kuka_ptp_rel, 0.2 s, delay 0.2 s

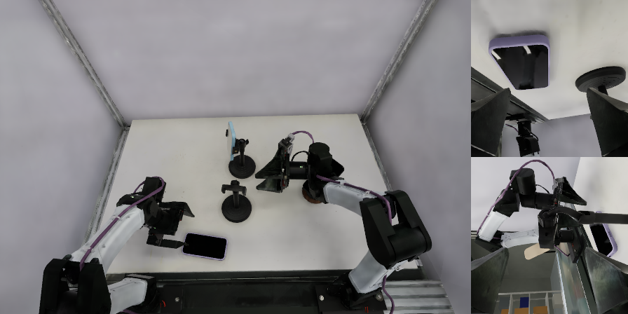R joints 15 99 50 36 -68 72, 310 -43 209, 11 99 -8, 11 -10 -99, 90. L joints -8 74 42 -50 14 -89, 201 205 74, 7 -25 -97, 98 -16 11, 91. Camera -81 20 904, 57 2 -82, -1 -100 -2

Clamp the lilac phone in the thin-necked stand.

R: GRIP(91.4)
L: PTP_REL {A1 0.10, A2 0.01, A3 -0.02, A4 0.06, A5 0.03, A6 0.25}
L: GRIP(91.3)
